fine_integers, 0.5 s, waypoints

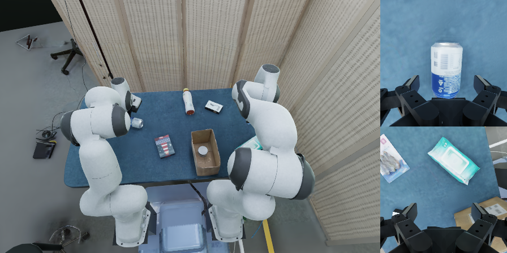R 424 -390 304, 0 1 -100, -95 31 0, 85. L 580 297 96, 0 0 -100, -96 29 0, 85. Camera -197 -32 1198, 53 -4 -85, -4 -100 1
42389,-39014,30388,-18356,25424,47,8498,58025,29709,9620,18769,-25185,-40,8491

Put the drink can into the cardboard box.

42392,-39020,30393,-18359,25420,44,8500,57946,29825,3712,18545,-25349,-41,8490
